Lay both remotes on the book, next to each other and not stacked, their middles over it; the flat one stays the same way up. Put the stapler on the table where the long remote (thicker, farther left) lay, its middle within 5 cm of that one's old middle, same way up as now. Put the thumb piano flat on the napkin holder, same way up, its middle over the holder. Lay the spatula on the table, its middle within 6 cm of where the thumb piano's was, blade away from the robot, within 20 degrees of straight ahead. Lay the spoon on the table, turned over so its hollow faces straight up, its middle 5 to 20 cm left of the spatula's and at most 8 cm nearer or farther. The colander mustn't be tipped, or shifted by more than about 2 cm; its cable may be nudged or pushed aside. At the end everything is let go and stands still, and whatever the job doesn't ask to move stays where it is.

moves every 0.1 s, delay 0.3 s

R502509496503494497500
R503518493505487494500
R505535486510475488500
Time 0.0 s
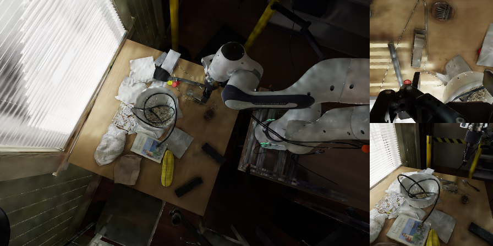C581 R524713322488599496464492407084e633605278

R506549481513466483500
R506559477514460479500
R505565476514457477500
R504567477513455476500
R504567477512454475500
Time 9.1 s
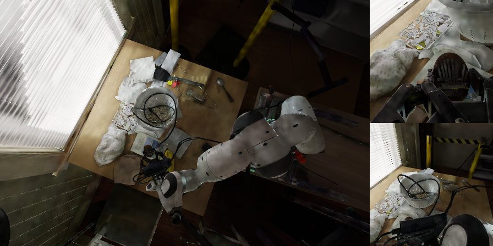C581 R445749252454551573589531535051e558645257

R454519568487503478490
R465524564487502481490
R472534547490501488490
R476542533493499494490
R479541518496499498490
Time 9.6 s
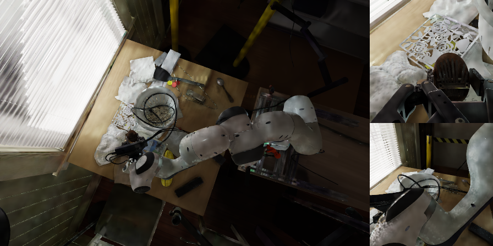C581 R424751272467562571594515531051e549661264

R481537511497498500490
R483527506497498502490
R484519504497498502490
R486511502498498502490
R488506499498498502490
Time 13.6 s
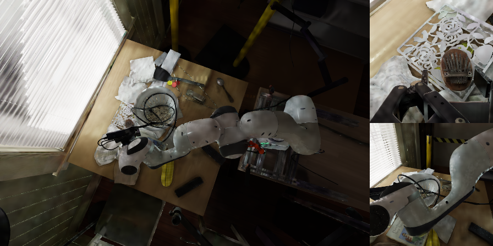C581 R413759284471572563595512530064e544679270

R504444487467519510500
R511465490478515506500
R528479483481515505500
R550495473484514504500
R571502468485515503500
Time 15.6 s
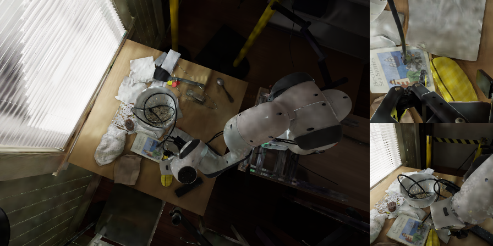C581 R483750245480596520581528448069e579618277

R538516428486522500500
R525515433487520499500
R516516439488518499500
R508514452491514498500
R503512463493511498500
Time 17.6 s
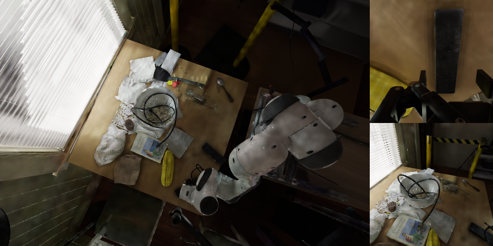C581 R507761197485599497548505412069e577622264

R501500502
R501500502
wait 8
R500510499499498499500
R500521498499498498500
R498532497498498497500
R496540495497498496500
R493540492496498497500
R490537489496498497500
R490530489496498498500
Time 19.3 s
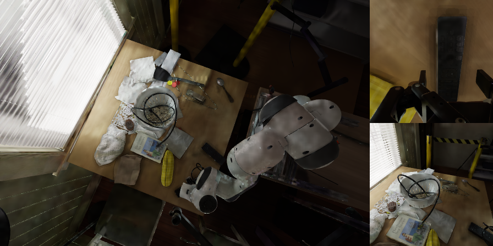C581 R509764199487599499548505412069e575623264

R489523488497498499500
R490515489497498500500
R491509490497497501500
R492506491498497501500
R492505492498497501500
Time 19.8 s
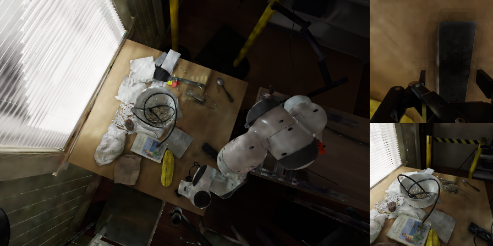C581 R509776199492600497548502412069e568630263

R493504493498498501500
R493505493498498501500
R494505494
R496504496
R498502498
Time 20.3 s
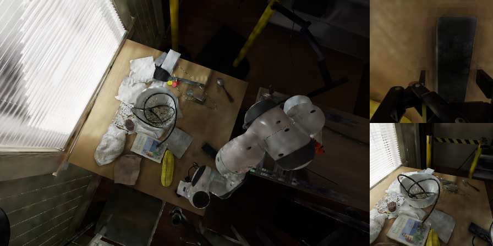C581 R508777198492600497549501413069e566631263

hold
hold
hold
hold
hold
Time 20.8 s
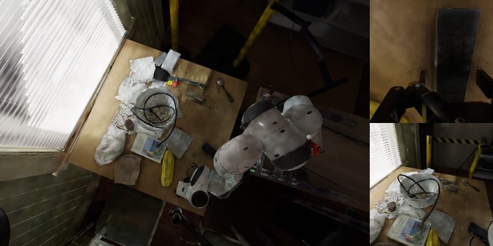C581 R506778197492600495550500413069e565633262

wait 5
R501499501500500500460
R501499501500500500460
R501499501500500500460
R501499501500500500460
R501499501500500500460
R501499501500500500460
R501499501500500500460
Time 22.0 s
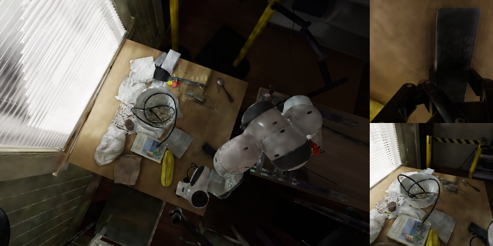C581 R506778196492600495550500413047e565633262

R501499501500500500460
hold
hold
hold
hold
R499487500
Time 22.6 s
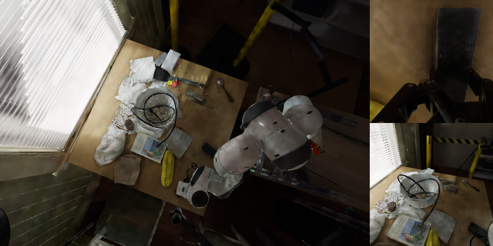C581 R507778197492600495550500413046e565632262

R499475500
R506456505498505502490
R515441510497510502490
R516436524494523503490
R514436534492535504490
R495448541491545503490
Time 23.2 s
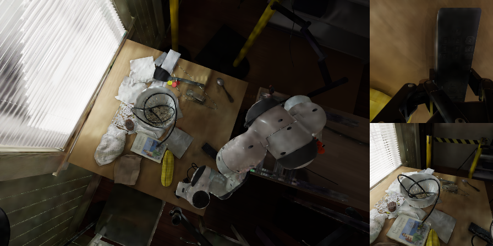C581 R506771196489599493548499412046e569629264

R478459541490549500490
R456472537490551497490
R438482532489551495490
R426491527489550492490
R418498521489549490490
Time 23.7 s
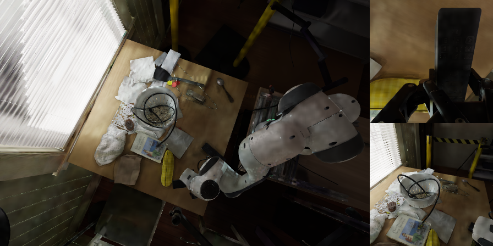C581 R503751208481598490505491401046e585616269

R414505518489548489490
R412511517489548488490
R413517520491549488490
R414520522492550489490
R418523527495551490490
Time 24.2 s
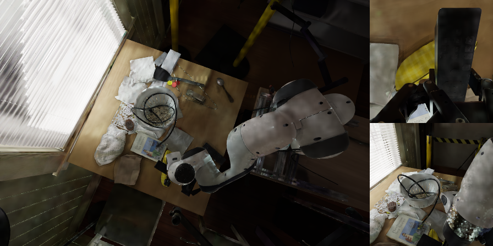C581 R477744223480597490446480418046e579619272

R421526531497552490490
R427530537499552490490
R430533541501552491490
R437537545503551491490
R442541547505549492490
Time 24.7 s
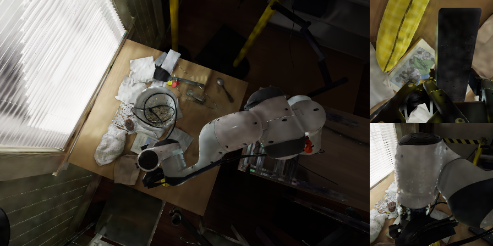C581 R449747239484599495406483469046e564633271

R455549533504537494490
R466556518503526496490
R479555501501515497490
R488549492500509497490
R493537489499505498490
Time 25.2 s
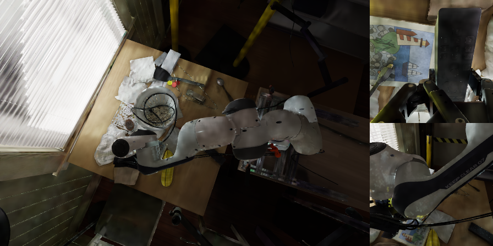C581 R431756260493599508404491525046e550655269

R496527489499503498490
R499517491499502498490
R500512492499502498490
R502510492499502497490
R502510493499503497490
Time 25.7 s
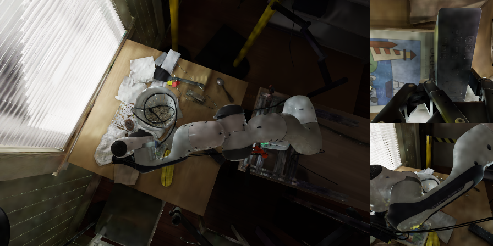C581 R426769261494599510406491533046e545670268

R503511493498503497490
R503512493498502497490
R502510494
R499506496
R498501497
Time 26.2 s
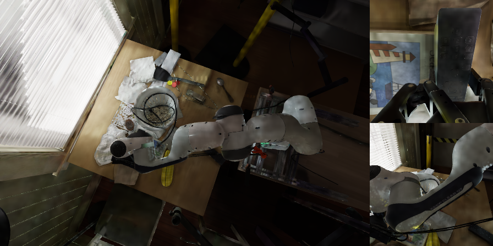C581 R426770260495599510406492534046e545672267

R499501498
hold
hold
hold
hold
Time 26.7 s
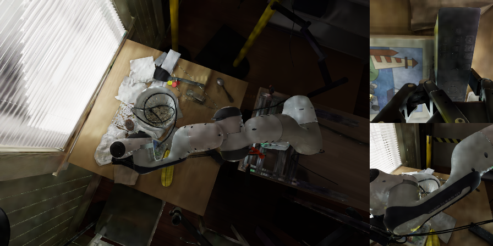C581 R426772259497600509406494535046e545676267

R501501500500500501514
R501501500500500501514
R501501500500500501514
R501500500500500500508
hold
R500498501
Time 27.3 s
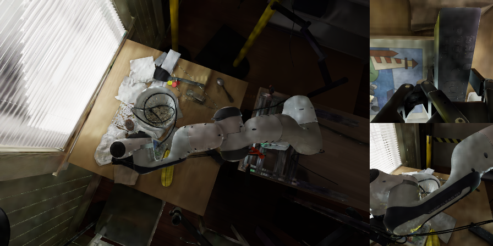C581 R426772259496600509406494535056e545676267

R500498501
R500498501
R500498501
R500498501
R500498501
R500485501
R501473500
R513457497500498499500
R527447495500495497500
R553452492499490495500
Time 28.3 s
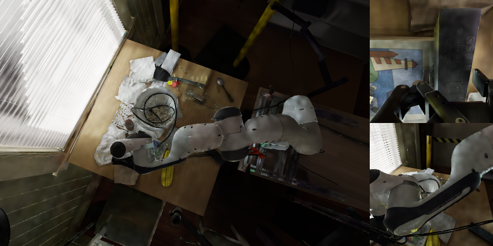C581 R426771259496600509407493535060e545674267

R574460490498485493500
R592469490498480492500
R609479491497478490500
R625493496498475488500
R636506502499473487500
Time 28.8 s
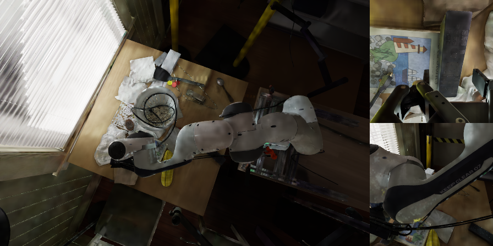C581 R431753257494600507404492528060e551655267

R640514510500470487500
R639515517500468488500
R630511528500464492500
R614500534499462497500
R596492545499459501500
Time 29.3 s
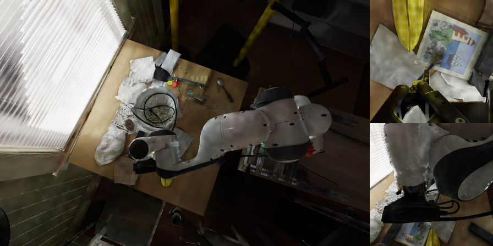C581 R457741254498600503400498503060e568628269

R584490553499458503500
R571494562500460504500
R561499568500462504500
R548505574500466504505
R538509578500469504505
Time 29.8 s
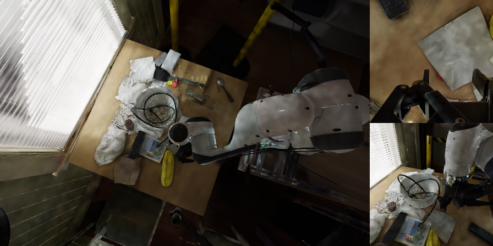C581 R499745270505600502410505456060e592611277

R527513580500473503500
R519515581500477502500
R510517580500480501500
R503520580499483501500
R497521572499486500500
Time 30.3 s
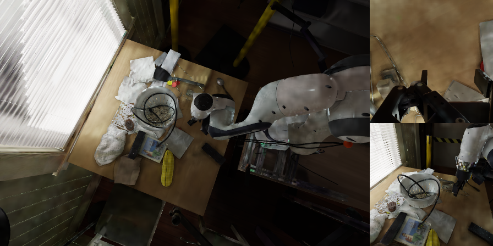C581 R516748296501600501430502428065e605607282

R491521565500487500500
R487518551500489500500
R486515539500491500500
R486512528501493500500
R486509522501494500500
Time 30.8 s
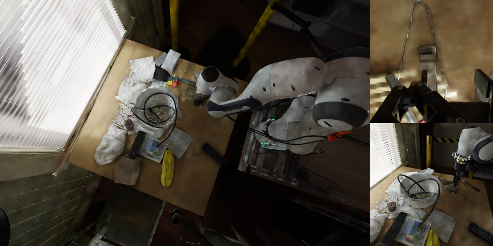C581 R523754327500600500444500417065e600609289

R487506515501495500500
R487504511501495500500
R488503508501496500500
R489502507500496500500
R490502507500496500500
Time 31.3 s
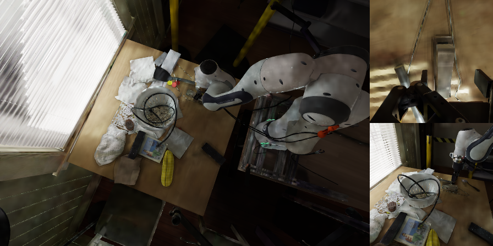C581 R523757334500600499447500415065e595611292

R490502507500497500500
R491502506
R494502503
R497502501
hold
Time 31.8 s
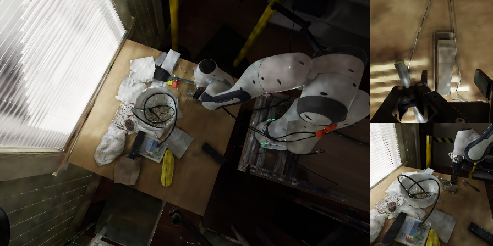C581 R521757336500600500449500414065e594612292

R501499498
R501498497
R501498498
R501498498
R502498499
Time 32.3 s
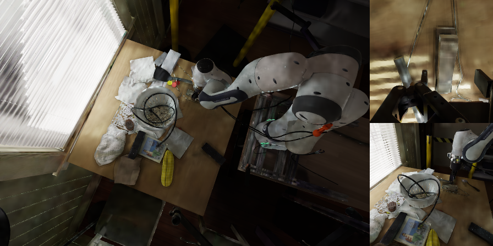C581 R519759337500600500450500413065e592613293

R501498499
R501498499
R501498499
R501509498
R502521498
R502532498
R502542501
R500543503
R499540504
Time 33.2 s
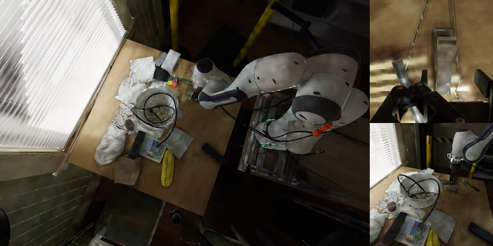C581 R520760336501600499450499414065e591614293

R498532504
R496525505
R495516505
R494511505
R495507505502500502500
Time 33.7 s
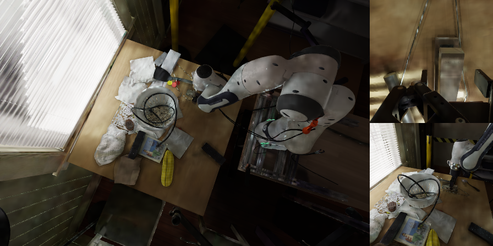C581 R521772335502600498449499414065e583618296

R495506505502500502500
R496506505
R496506505
R497506504
R498505503
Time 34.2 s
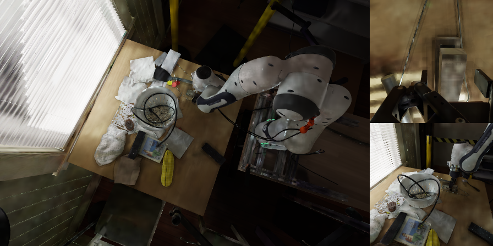C581 R521773335502600498449499414065e582620297

R499503501
hold
hold
hold
hold
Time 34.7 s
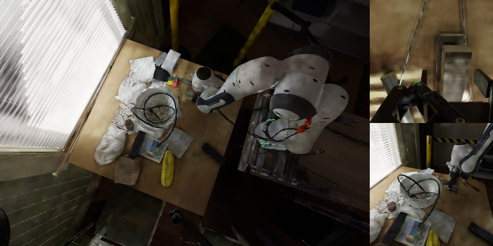C581 R520775336500600500449500414065e580621297

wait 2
R501499499500500500460
R501499500500500500460
R501499500500500500460
R501499500500500500460
R501499500500500500460
R501499500500500500465
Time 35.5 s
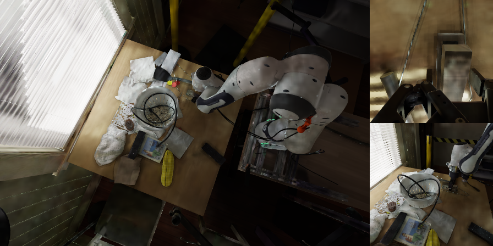C581 R520775336500600500450500414048e580621297

R501499499500500500471
R501499500500500500471
R501499500500500500471
hold
hold
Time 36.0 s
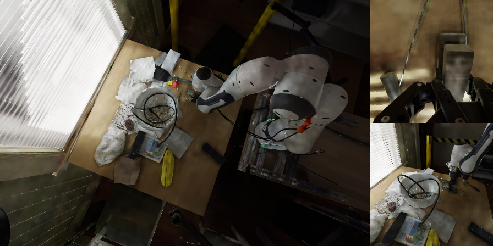C581 R520775336500600500450500414029e581620297

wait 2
R501486499
R501473499
R502461480500498499490
R505453461499495498490
R508460435499493497490
R511471417499492497490
R514482408499491496490
R515488406499491496490
R514490408499490496490
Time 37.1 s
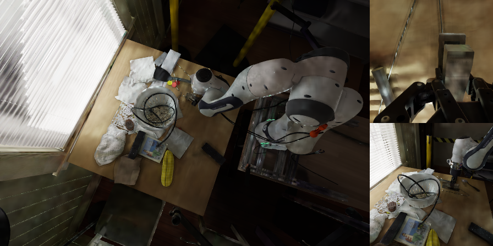C581 R519765325500600498455499411029e588615292

R512490411500490497490
R510490413500489498490
R509490413500488499490
R508491413501486500490
R506492412501484501490
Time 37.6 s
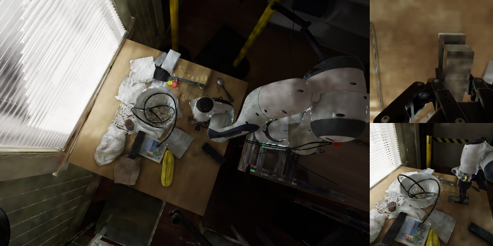C581 R522762289504600495468497405029e595610282

R502493412502481504490
R499494412502479506490
R491497413502477508490
R485499412502477508490
R478504411502477507490
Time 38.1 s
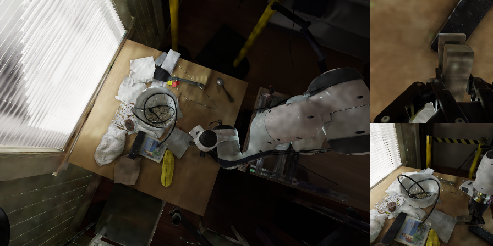C581 R525760254504600496491496400029e598609274

R473508409502477505490
R468513409501478504490
R465517410501479503490
R465529430502485499490
R465540450503491496490
